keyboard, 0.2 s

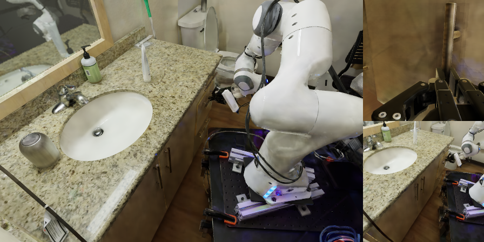R 183 811 955, -71 61 34, -55 -79 26, 13. Camera 608, 0 73 68, 100 0 0

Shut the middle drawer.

> a3 w1 x12
